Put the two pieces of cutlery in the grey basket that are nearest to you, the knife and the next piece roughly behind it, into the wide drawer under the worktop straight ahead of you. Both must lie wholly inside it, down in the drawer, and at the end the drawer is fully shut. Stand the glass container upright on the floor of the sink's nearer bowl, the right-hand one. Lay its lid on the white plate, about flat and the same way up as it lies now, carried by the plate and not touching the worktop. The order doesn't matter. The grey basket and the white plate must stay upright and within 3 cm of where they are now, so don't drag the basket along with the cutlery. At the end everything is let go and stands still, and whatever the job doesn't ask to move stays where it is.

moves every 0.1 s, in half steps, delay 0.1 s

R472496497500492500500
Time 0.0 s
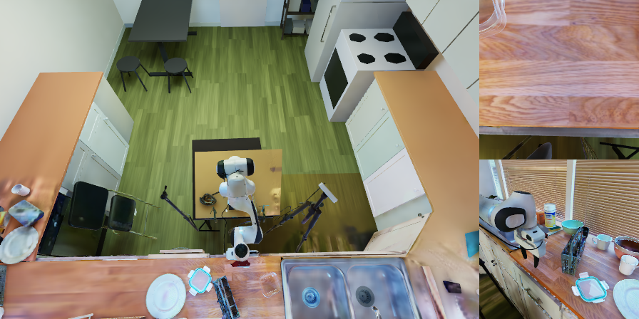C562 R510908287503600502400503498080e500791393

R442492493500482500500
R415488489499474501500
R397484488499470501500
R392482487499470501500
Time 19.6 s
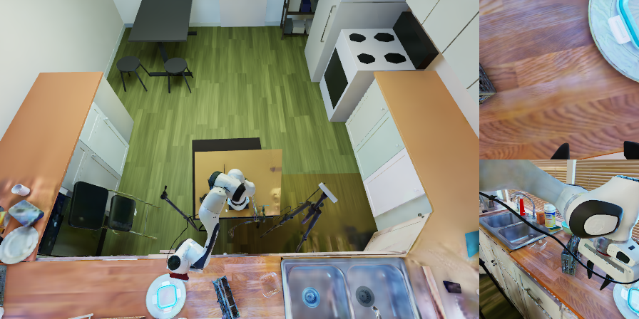C562 R431893270506600499402506521048e489796369

R591480533489526500492
R591482531487526499492
R592486526489526497500
R591488525489526497500
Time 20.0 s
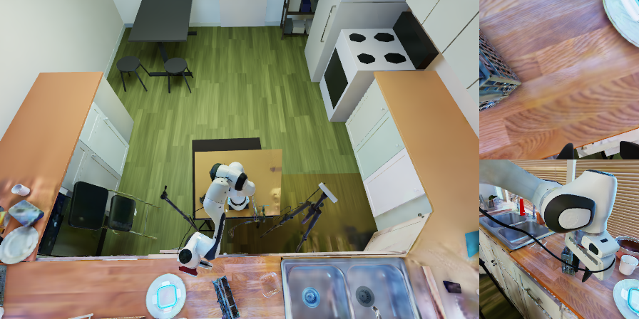C562 R445890275507600497406507533041e491793381

R591492519490528499500
R591494514490528499500
R591496508489528497500
R591498502490528496500
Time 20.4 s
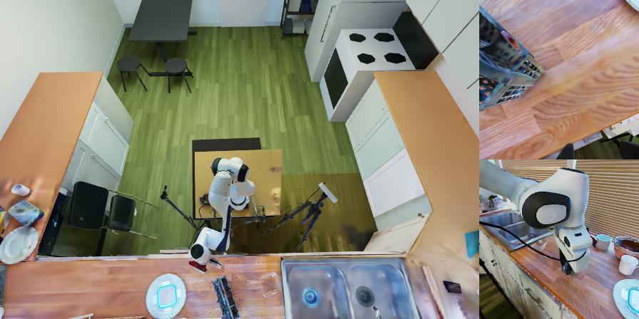C562 R460889279507600495411508544041e493791391

R589502498490528496500
R589504495490528496500
R589506490490528496500
R590508485490528496500
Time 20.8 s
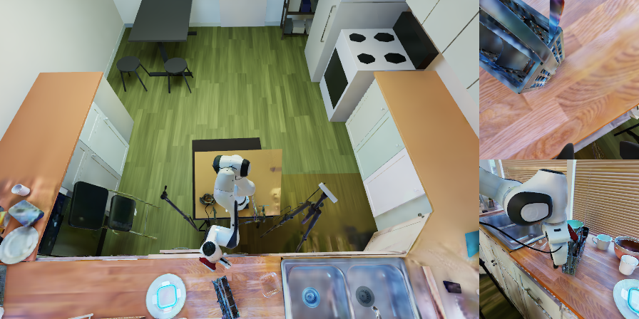C562 R475890280507600493417510554041e495791397

R590510480490528493500
R592512475490528493500
R592514470490528490500
R592516467490528490500
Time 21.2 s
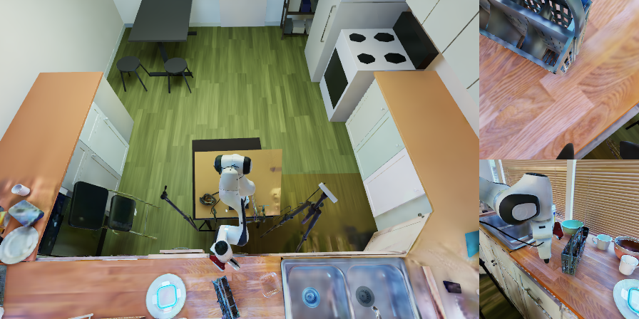C562 R489892279506599491424510564041e497791398

R590518463490528490500
R590522460493528490500
R592524456493528490500
R592528453494528489500
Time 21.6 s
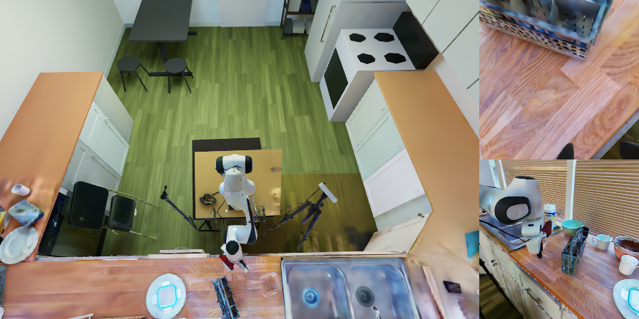C562 R501894278506599487431513571041e498791398

R593530449494528489500
R593530449494528489500
R592530447496528490500
R593526446496528490500
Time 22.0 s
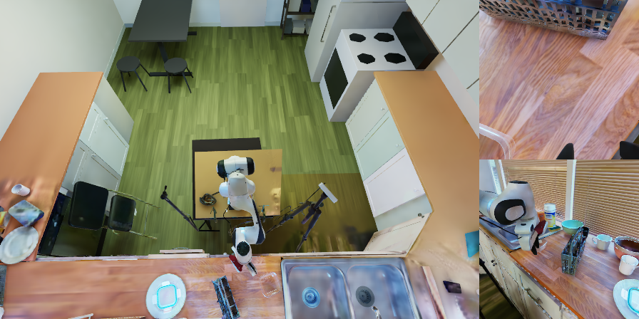C562 R517898274506599485441516579041e501791393

R594524441496528490500
R594524439496526490500
R566518447496520490500
R560518447497518492500
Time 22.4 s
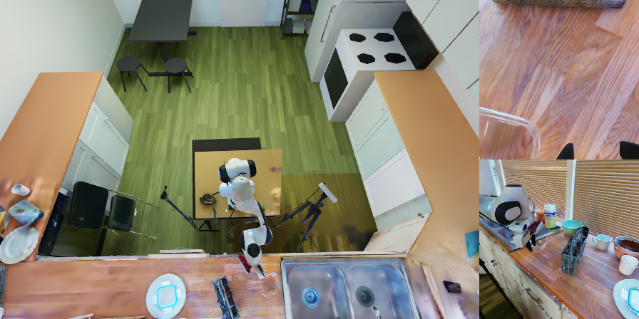C562 R531902271506598483451518585041e503791387

R553516449496518493500
R553514449497518494500
R542512454497514494500
R538512456497512494500
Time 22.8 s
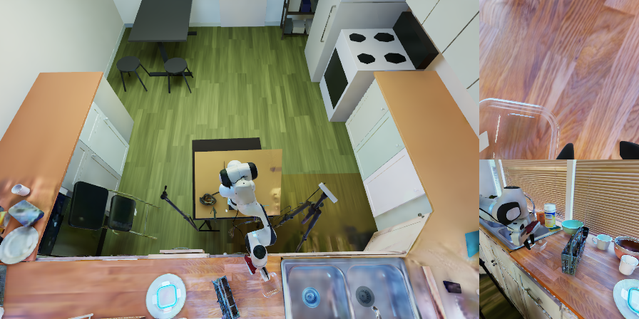C562 R538904268506598482458519589041e505792383

R532510456497510494500
R529510459497510494500
R531508460497510494500
R528508463497510494500
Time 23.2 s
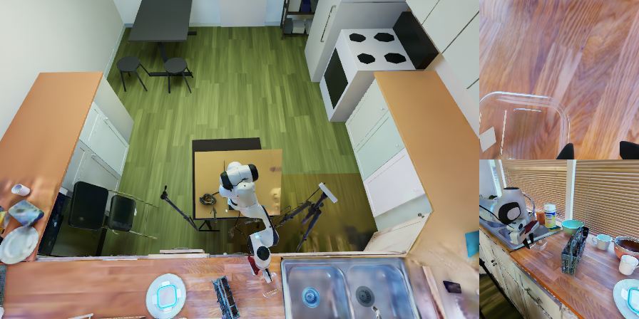C562 R542905267506598481461520590041e505792380

R527508462496508496500
R525508463496508496500
R525508463497508494500
R521506465497506494500
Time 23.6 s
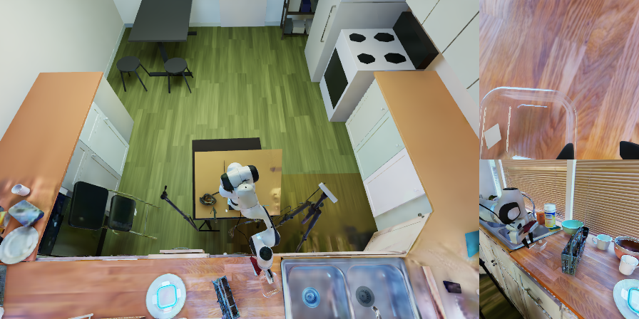C562 R545906266506598481464520591041e506792378

R514504466497506494500
R510504467497504494500
R508502469499504496500
R507502470499504496500
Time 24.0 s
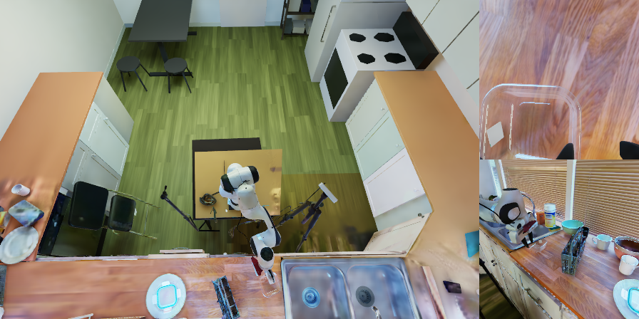C562 R547907265506598480465520591041e506793377

R507502470499504496500
R505504475
R503504480
R501504490
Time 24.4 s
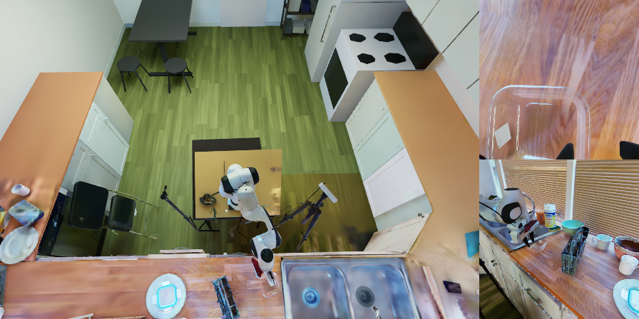C562 R547907263507598480466521592041e506793375

hold
hold
R501496504
R500496506
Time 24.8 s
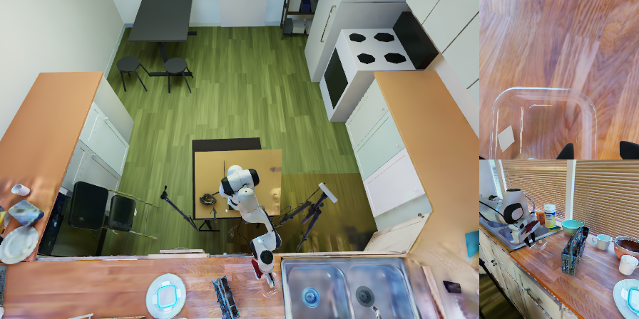C562 R548907261507598480466521592041e507794373

R499496504
R499496504
R499496504
R499496504
R499496504
R499496504
R499496504
R497498506
R497500506
